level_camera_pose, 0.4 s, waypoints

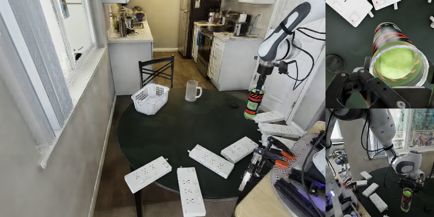R 569 487 926, 1 100 0, -53 0 -85, 75. Camera 738, 1 55 83, 100 -1 0
R642622481501600500447500415075

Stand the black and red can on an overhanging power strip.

R668618463501600501476501403036
